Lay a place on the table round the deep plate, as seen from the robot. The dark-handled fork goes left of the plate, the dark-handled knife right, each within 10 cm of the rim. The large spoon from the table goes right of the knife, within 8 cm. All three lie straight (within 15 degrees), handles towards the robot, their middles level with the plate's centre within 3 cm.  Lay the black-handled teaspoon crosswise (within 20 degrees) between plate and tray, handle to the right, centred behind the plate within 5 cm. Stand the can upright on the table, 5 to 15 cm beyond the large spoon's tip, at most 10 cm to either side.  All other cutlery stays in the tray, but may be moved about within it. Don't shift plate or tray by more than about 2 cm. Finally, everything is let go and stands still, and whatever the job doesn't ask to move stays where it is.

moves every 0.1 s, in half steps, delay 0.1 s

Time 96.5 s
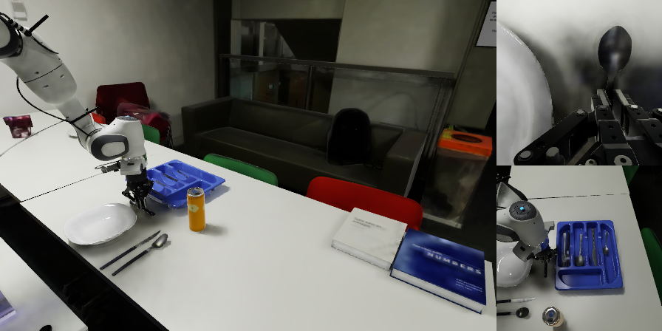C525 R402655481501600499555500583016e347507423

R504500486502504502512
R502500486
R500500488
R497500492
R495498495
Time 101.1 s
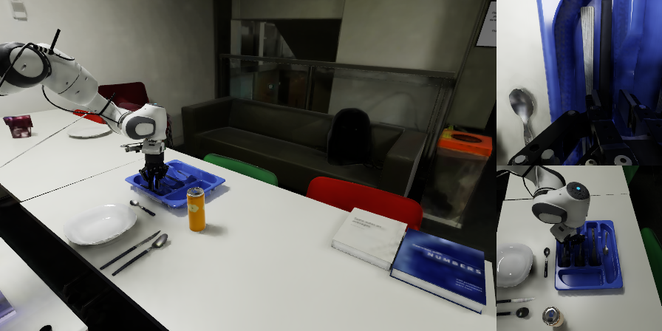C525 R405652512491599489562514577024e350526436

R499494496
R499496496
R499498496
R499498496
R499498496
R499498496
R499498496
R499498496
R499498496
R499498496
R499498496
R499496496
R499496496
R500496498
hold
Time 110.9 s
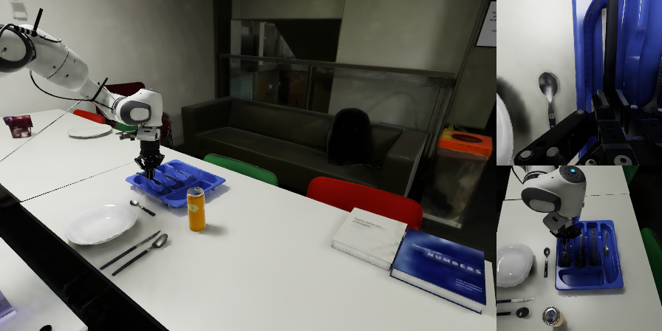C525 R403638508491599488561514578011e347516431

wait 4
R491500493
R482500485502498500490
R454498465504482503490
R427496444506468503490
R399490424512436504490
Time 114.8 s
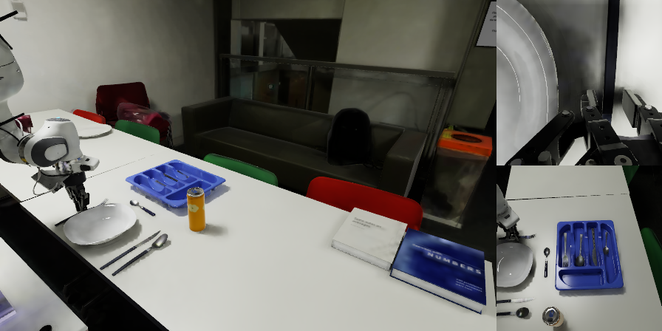C525 R351655470500600500418500557032e335495411

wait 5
R500486500
R500476500
R500444500
R500414498
R499374492498500500540
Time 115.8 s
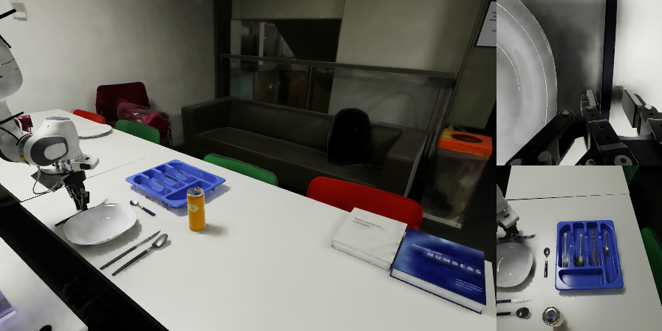C525 R351652471500600501418499557032e335494408

R498344488498500500540
R494342483496502499540
R493350479496504499540
R495388475496504497535
R497420475496504497526
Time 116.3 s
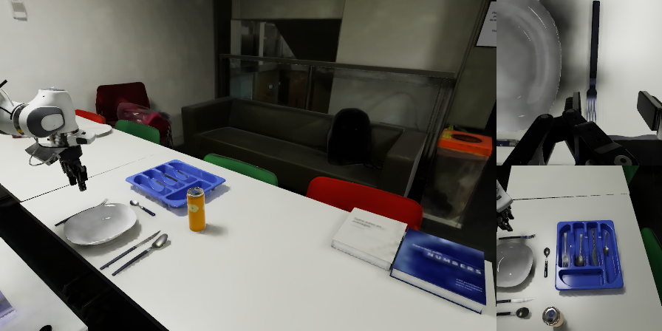C525 R351629473499600502417498556065e334486389

R499456476494504497518
R503480478494504497509
R504492482494504497500
R504496484495504495500
R506494487495504495500
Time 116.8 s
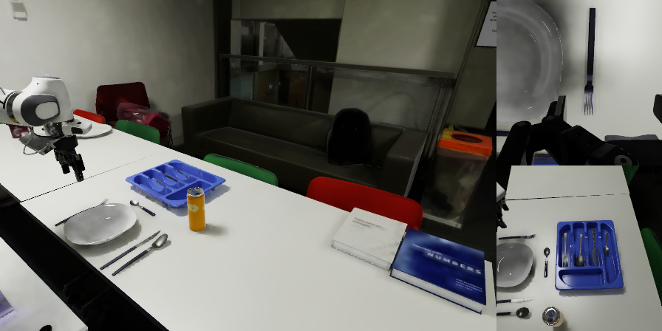C525 R350622472498600502417497556087e333484380

R506494489495504495500
R503494490494504497500
R501494494
R498494498
R498496502
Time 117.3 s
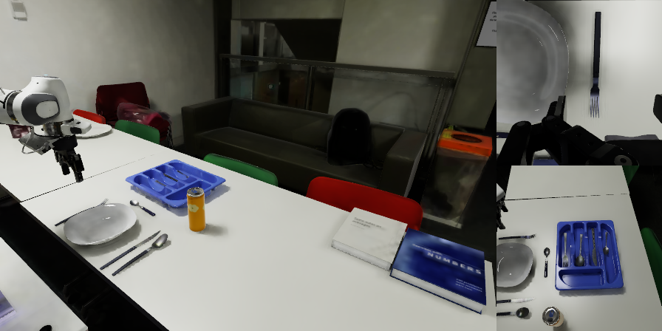C525 R351622470500600500418500557087e333484379

hold
hold
hold
hold
hold
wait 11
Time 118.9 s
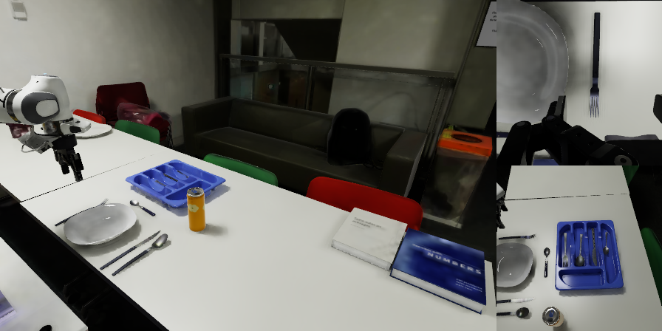C525 R351621470500600499418501557087e333484379

hold
hold
hold
hold
hold
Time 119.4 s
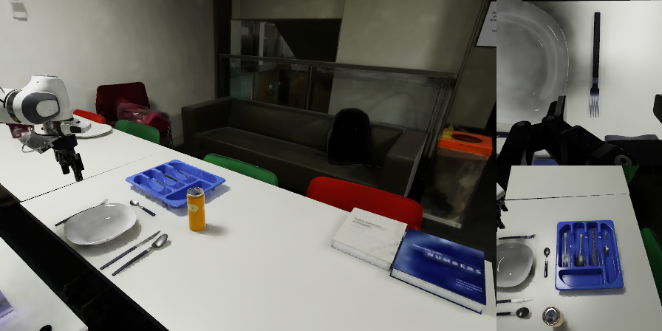C525 R351621470500600499418501557087e333484379

hold
hold
hold
hold
hold
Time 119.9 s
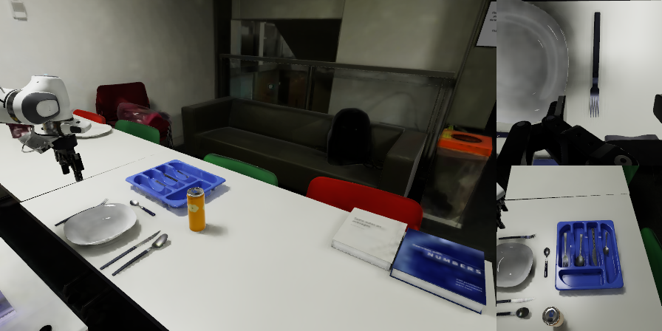C525 R351621470500600499418501557087e333484379

done
